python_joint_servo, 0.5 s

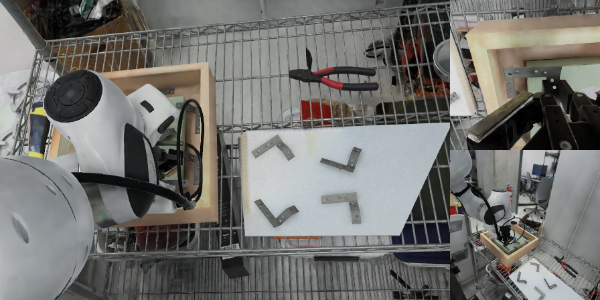R joints -7 34 12 -116 -14 159 13, 638 64 105, 16 3 -99, -4 100 3, 15. Camera 295 -207 866, 44 17 -88, 6 -98 -16
arm.servo_j([-0.129, 0.588, 0.210, -2.025, -0.251, 2.767, 0.228])
arm.gripper.move(0.015)

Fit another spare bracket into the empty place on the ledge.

arm.servo_j([0.006, 0.616, 0.125, -2.078, -0.330, 2.885, 0.341])
arm.gripper.move(0.000)
